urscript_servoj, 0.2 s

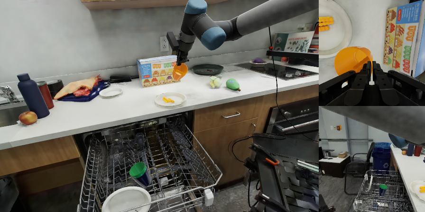R joints -213 -64 83 -145 -100 -78, 703 -347 193, 39 -45 -80, 54 -60 60, 3. Camera 444 457 366, 39 -80 -45, -91 -41 -7
servoj([-3.7171, -1.1186, 1.4519, -2.5251, -1.7423, -1.3604])
rq_move(245)

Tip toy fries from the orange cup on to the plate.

servoj([-3.7849, -1.0611, 1.3484, -2.2771, -1.6922, -1.3862])
rq_move(255)
